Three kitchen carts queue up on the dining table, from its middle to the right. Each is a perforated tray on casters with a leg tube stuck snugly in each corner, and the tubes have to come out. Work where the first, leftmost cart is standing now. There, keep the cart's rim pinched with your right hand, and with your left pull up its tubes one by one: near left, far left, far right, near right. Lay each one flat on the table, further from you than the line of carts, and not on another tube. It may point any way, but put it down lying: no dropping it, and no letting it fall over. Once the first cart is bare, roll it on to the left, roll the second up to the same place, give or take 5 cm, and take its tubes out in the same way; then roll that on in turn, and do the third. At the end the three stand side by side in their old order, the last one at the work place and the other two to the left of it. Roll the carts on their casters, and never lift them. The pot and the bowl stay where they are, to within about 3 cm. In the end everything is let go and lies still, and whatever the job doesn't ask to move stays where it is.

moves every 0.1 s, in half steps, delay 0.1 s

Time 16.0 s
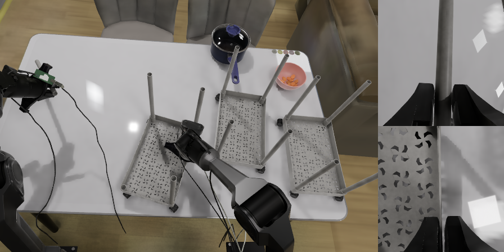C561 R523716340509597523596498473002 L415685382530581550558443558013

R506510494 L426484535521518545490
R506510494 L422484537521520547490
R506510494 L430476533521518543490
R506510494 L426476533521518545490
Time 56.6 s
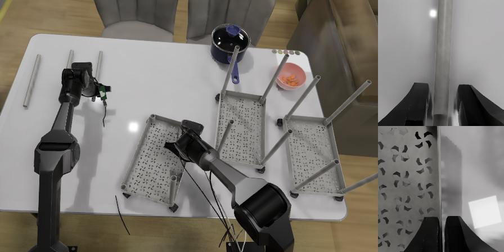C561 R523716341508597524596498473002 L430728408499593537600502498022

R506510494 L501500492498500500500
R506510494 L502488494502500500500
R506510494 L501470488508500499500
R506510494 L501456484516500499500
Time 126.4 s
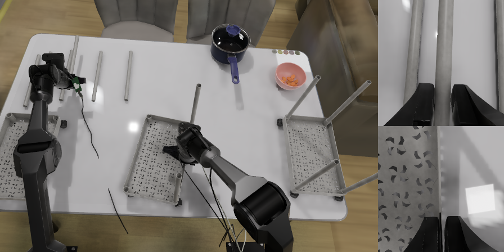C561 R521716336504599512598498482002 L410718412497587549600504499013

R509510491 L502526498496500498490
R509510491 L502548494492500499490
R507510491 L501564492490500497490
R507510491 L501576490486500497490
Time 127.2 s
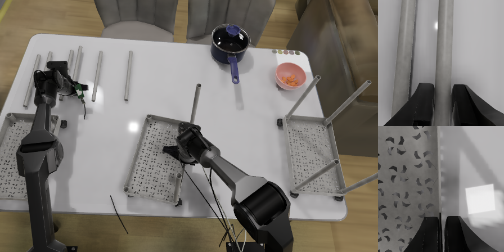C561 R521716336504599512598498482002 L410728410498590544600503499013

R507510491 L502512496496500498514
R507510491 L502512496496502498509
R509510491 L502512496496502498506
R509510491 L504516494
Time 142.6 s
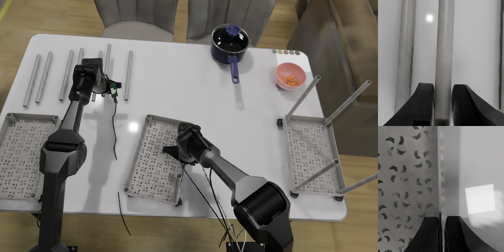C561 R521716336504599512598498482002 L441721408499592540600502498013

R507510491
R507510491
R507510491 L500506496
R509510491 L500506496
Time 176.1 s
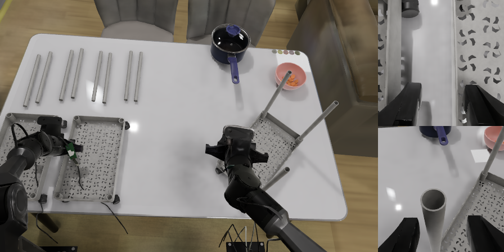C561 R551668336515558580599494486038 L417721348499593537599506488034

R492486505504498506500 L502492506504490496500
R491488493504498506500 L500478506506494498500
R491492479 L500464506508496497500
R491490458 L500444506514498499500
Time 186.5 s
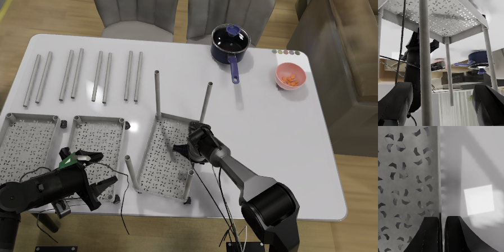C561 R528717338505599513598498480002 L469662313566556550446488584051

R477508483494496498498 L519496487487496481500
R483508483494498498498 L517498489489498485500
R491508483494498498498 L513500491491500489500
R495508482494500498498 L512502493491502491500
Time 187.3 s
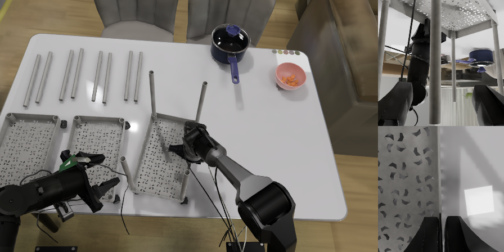C561 R526717338504599513598498482002 L471661311568553550444494583051

R497508484 L506504498494500494500
R499508484 L504504498
R499508484
R499508486
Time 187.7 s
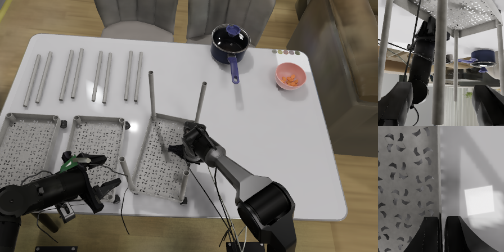C561 R525717337504599513598498482002 L472661311570552549444498583051

R501508486
R501508486
R501508488
R501508488
R503506488
R503506490
R503508490
R503508490
R505506490
R505506490
R505506490
R505508490
R505508490 L523498515502512502500
R505506490 L540498525502522502500
R505508490 L536494528504520502500
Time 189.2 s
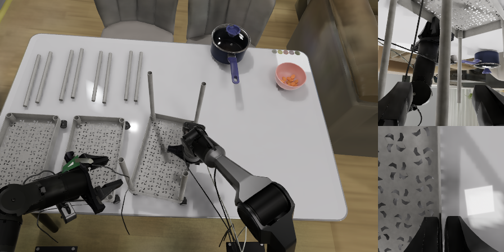C561 R525717337504599513598498482002 L474661310572553545447499585051

R505508490 L528490528506514500489
R505506490 L524490525506512500489
R505506490 L517488517508508501460
R505508490 L509488511508504501460
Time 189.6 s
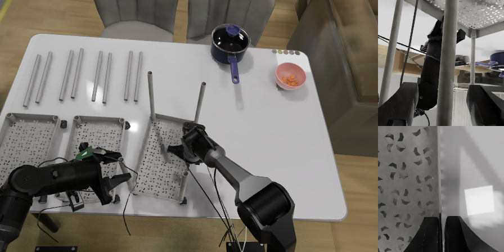C561 R525717337504599513598498482002 L479662314576554537456501590033

R505508490 L503490508508502501475
R505506490 L500490504506502502488
R505506490 L500490502506500500488
R505506492 L500490500504500500488
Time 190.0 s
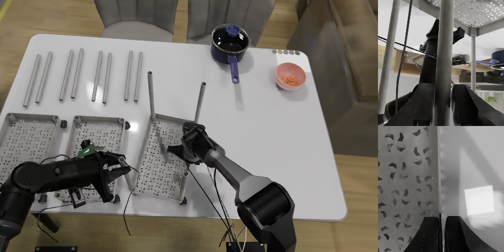C561 R525717337504599513598498482002 L480662315576554537457500590013

R505506492 L500482500
R505506492 L500474500
R505506492 L500464500
R505506492 L502456500
R505506492 L500462496
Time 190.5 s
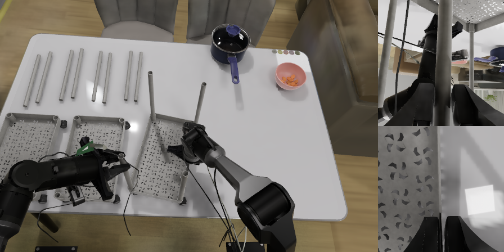C561 R524717337504599513598498482002 L480659316576553538456498590013

R505506492 L500468496
R505506492 L498482496
R505506492 L496492496
R505506492 L496500498
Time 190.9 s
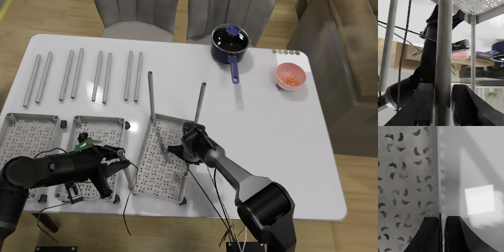C561 R524717337504599513598498482002 L480653315577552537457499590013

R505506492 L496502498
R506506494 L496502498
R505506492 L496502498
R505506492
R505506492
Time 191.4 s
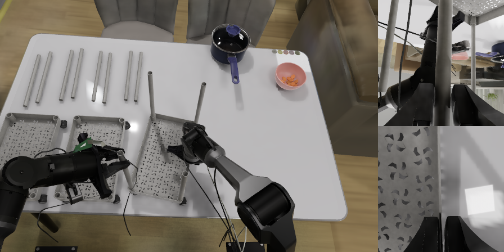C561 R524717337504599513598498482002 L480654315576553537457499590013

R505506492
R506506494
R506506494
R505506492
R505506492
R506506494
R506506494 L491492519510504507490
R505506492 L484482535521508517490
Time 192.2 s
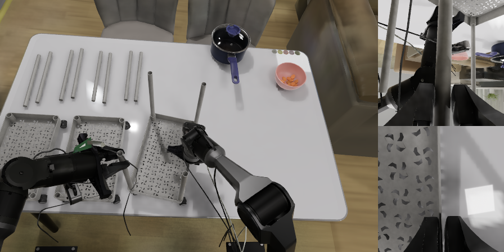C561 R524717337504599513598498482002 L480653315576553537457498590013

R506506494 L476486558530512526490
R506506494 L471494572532514530490
R506506494 L467506582532516534490
R506506494 L465512584530516534490
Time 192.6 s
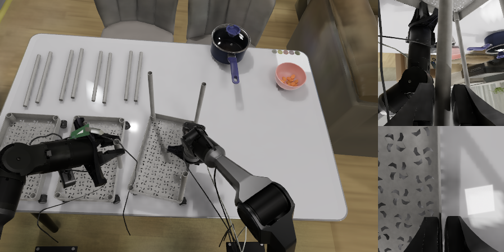C561 R524717337504599513598498482002 L477651323572556541465479591013

R506506494 L472512564524512527490
R506506494 L470514566524512527490
R506506494 L467512572526512528490
R505506492 L468510568524510527490
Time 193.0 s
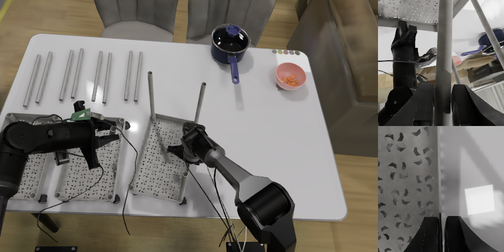C561 R524717337504599513598498482002 L472654334567561541477465591013

R506506494 L464512570526510528490
R506506494 L461512577528512530490
R506506494 L462510569526510528490
R506506494 L458512569526512530490
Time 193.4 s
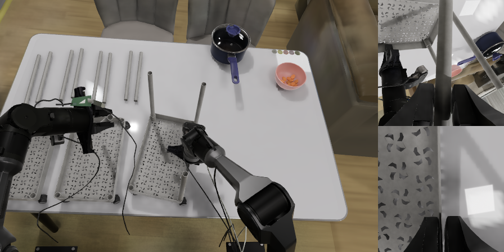C561 R524717337504599513598498482002 L468657344562566543489453588013

R506506494 L455512573528512532490
R506506494 L458506565526510528490
R506506494 L454508567526512530490
R506506494 L450508569528514532490
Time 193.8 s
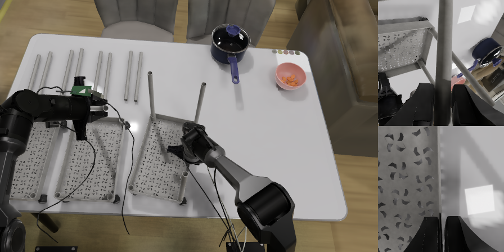C561 R524717337504599513598498482002 L462662354556570544502445584013

R506506494 L456504561526512530490
R506506494 L452504561526512532490
R506506494 L446504564528514534490
R506506494 L449500555526514532490
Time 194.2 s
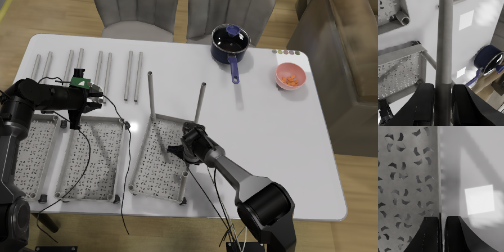C561 R524717337504599513598498482002 L456667364551573545516440579013

R506506494 L446500558528514534490
R506506494 L444500560528516536490
R506506494 L449494553526514532490
R506506494 L443496554526514534490
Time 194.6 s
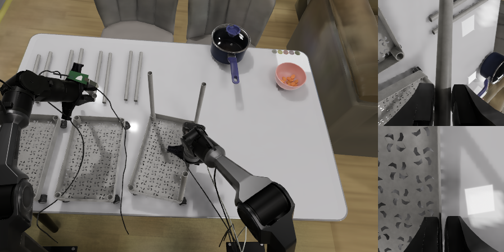C561 R524717337504599513598498482002 L449673372545576546532438572013

R506506494 L438496556529516538490
R506506494 L445490548526514536490
R506506494 L441490550527516538490
R506506494 L437490554529518540490
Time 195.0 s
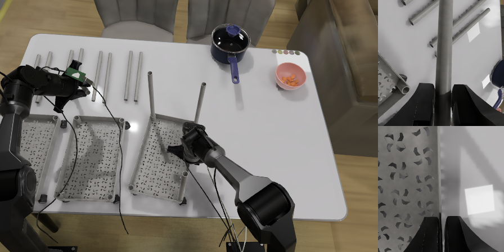C561 R524717337504599513598498482002 L441679380539579547546439565013

R506506494 L443482546526516536490
R506506494 L437484546527516538490
R506506494 L431484551527518540490
R506506494 L439478544526516536490
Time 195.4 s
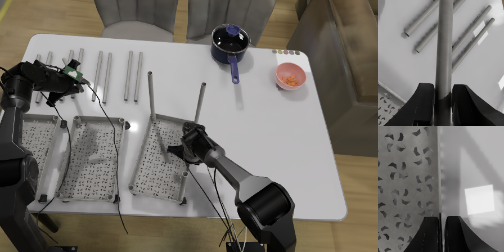C561 R524717337504599512598498482002 L433686387533582548560443556013

R506506494 L435478544527518540490
R506506494 L431478547529520544490
R506506494 L438470540527518540490
R506506494 L433472542527518542490
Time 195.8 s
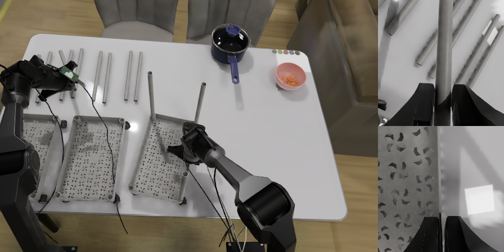C561 R524717337504599512598498482002 L425693393526583549574450546013

R506506494 L427472545527520546490
R506506494 L436462540527518540490
R506506494 L432464540527520544490
R506506494 L427464543527522546490
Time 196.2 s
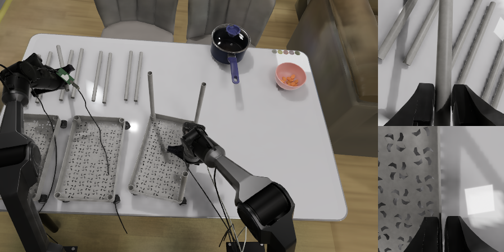C561 R524717337504599512598498482002 L416700398520585549584460535013

R506506494 L436454538527518542490
R506506494 L430456539527518544490
R506506494 L425456543527522548490
R506506494 L436446536527518544490
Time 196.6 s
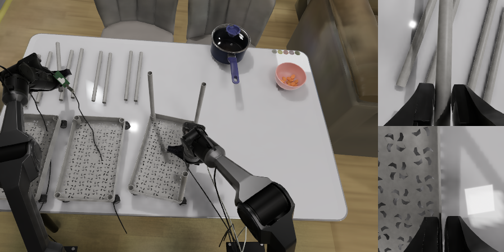C561 R525717337504599512598498482002 L408707403514585550593471523013

R506506494 L438444534525518544490
R506506494 L440438534525516542490
R506506494 L442432536527516542490
R506506494 L450428527524512536490
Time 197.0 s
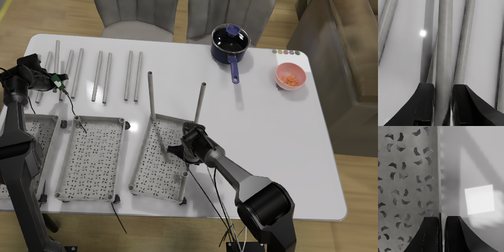C561 R525717337504599512598498482002 L400713407508585552598484512013

R506506494 L454424525524512535490
R506506494 L458418527524510533490
R506506494 L458414527526510530490
R506506494 L460414525524508531490
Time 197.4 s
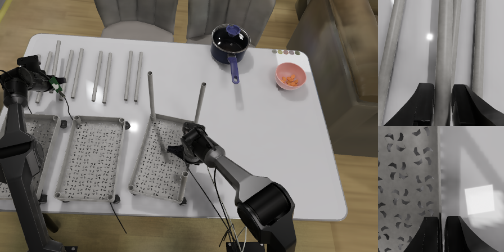C561 R525717337504599512598498482002 L396716408505585552599491505013

R506506494 L461412523524506529490
R506506494 L464412524524506529490
R506506494 L464410524524506529490
R506506494 L465408522524506527490
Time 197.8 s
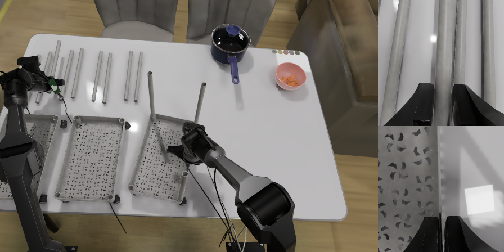C561 R525717337504599512598498482002 L393718410503585553600496502013

R506506494 L469404520524504525490
R506506494 L473402518524502523490
R506506494 L475400518523500521490
R506506494 L475400518523500521490
